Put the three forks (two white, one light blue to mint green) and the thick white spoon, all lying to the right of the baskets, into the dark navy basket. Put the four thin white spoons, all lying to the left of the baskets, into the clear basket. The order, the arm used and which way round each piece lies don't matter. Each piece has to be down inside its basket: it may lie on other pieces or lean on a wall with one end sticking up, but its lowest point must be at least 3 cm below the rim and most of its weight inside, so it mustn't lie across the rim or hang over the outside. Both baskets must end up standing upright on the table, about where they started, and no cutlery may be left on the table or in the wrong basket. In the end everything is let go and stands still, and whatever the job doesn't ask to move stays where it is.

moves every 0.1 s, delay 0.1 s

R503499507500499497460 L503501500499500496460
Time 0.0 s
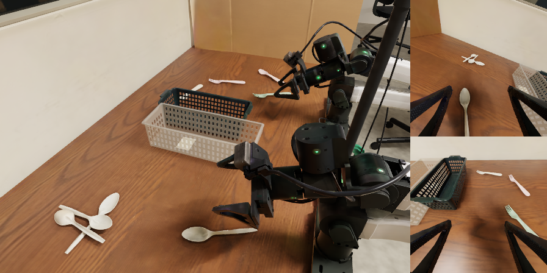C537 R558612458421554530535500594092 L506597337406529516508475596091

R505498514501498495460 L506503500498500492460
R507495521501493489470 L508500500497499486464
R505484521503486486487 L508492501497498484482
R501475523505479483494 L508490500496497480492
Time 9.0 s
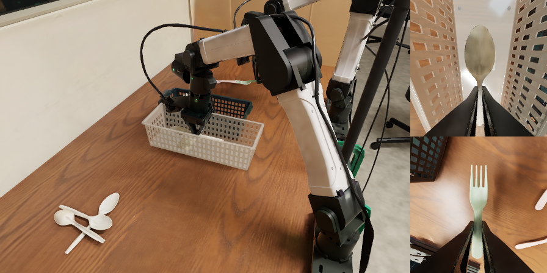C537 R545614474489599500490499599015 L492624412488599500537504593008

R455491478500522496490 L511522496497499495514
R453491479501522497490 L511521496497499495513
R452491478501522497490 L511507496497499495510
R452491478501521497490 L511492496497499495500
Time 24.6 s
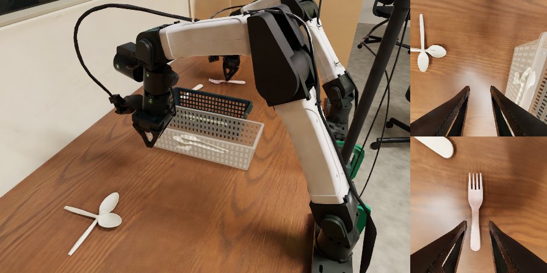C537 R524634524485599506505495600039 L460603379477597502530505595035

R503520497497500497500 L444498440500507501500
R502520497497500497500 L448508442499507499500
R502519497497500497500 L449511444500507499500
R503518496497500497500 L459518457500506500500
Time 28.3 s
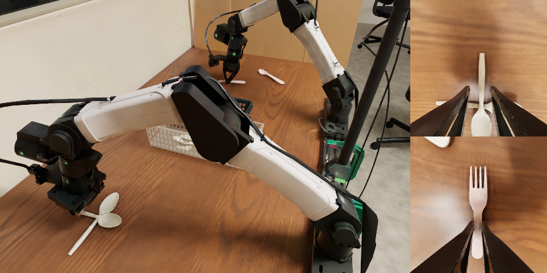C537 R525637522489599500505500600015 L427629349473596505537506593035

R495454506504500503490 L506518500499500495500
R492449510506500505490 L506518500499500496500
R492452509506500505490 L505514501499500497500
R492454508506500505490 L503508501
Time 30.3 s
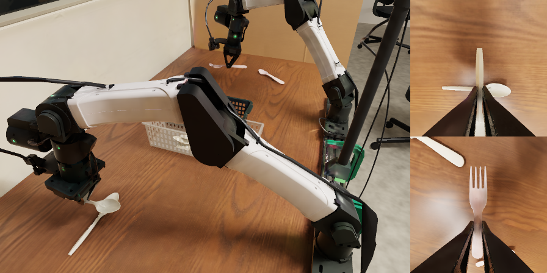C537 R524620523487599504505497600015 L430620349481598504537503593009

R500504499 L494485499500500504492
R501504498 L493485500500500505492
R501504498 L493486499499500505492
R502504498 L494486499499500505492
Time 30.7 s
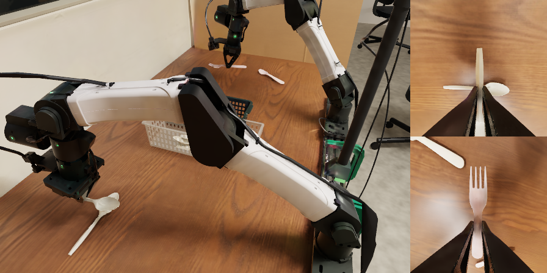C537 R524620523487599503505497600015 L430620350481598505537503593009

R501502499 L494486499499500505492
R501502499 L494487499499500504492
L496488498499500504492
L497489499499500503492
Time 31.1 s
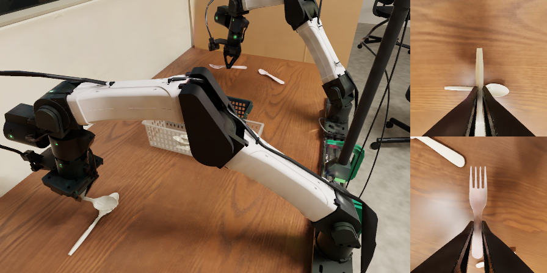C537 R524621523487599503505498600015 L429618350479598505537503593009

L500494499
L501494498
L501494499
L501494499
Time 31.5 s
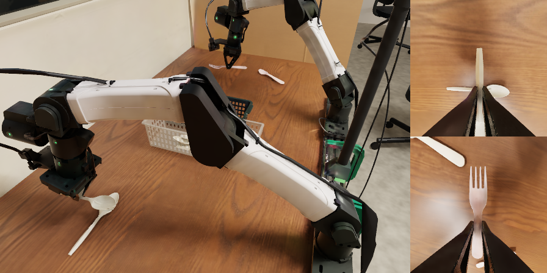C537 R524621523487599503505498600015 L428618349478597504537504593009

L501494500
L501495500
L501497500
hold
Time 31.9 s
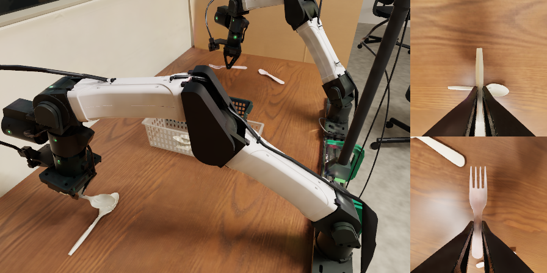C537 R524621523487599503505498600015 L428616349477597504537505593009

hold
L501503500
L501504500
L501504500
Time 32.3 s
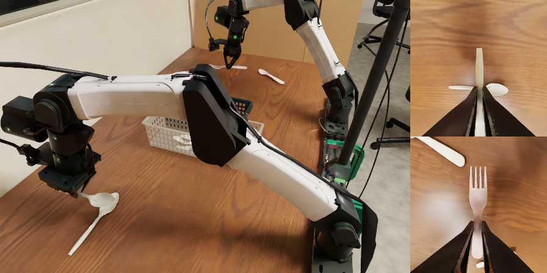C537 R524621523487599503505498600015 L428615349476597504537505593009

L500503500
L500503500
L500503500
L500503500
R495495488 L500503500
R491490476500501499490 L500503500
R482478455500504499490 L500503500
R474464441502506500490 L500503500
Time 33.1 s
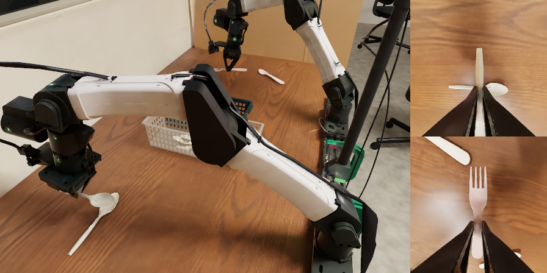C537 R523622518489599501505500600015 L428615349477597504537505593009

R472460430502510500490 L500503500
R473465426502514499490 L500503500
R475477425501517497490 L500503501
R476486425500519496490 L500503500
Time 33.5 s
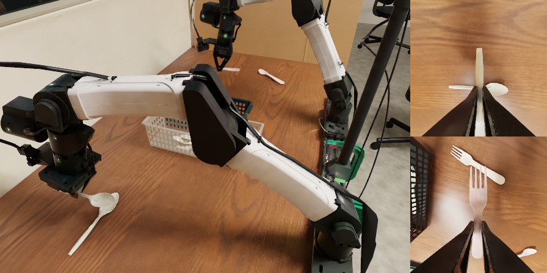C537 R512611493488599502507499600015 L428615349477597504537505593009

R477492426501520496490 L500503500
R477493427501521497490 L500503500
R475496428502520498490 L500503500
R471500430503518499490 L500502500
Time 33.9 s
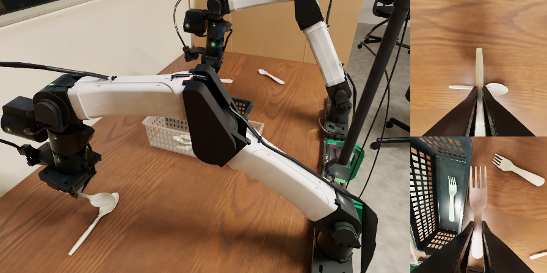C537 R503610465494600501519500598015 L428615349477597504537505593009

R471519443503515500490 L505501506
R476542455502513498490 L509500511
R486558478502510497490 L517497519
R498566495503508495490 L522486529
